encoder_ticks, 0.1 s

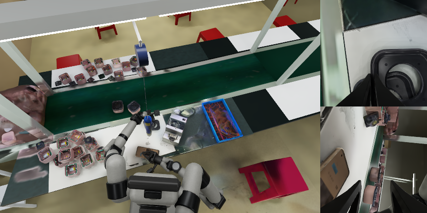R joints 16 47 -45 -125 -93 -18 5, 254 99 92, 33 93 -18, 0 19 98, 39. L joints -24 17 -29 -76 -22 21 -60, 554 66 30, 18 -51 -84, -97 -22 -7, 5. Camera -82 -20 1304, 51 3 -86, 8 -100 2
2228,2581,1539,627,995,1845,2108,39,1781,2240,1723,1184,1799,2292,1366,5

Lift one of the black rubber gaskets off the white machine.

2228,2581,1539,627,995,1845,2108,40,1769,2255,1717,1147,1815,2320,1349,0
